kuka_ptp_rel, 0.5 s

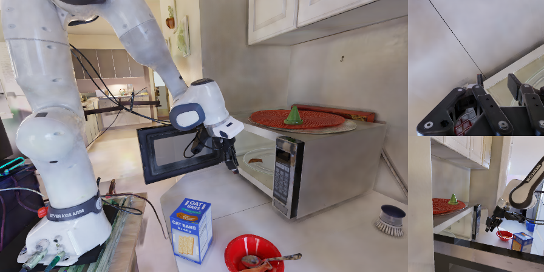R joints 18 2 -1 -152 27 176 10, 502 119 178, 35 15 -92, 27 93 25, 41. Camera 301 -510 491, 13 95 -27, 99 -15 -4

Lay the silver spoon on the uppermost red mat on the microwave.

PTP_REL {A1 -11.14, A2 0.08, A3 -6.05, A4 0.96, A5 -16.20, A6 -4.76, A7 4.81}
GRIP(36.3)
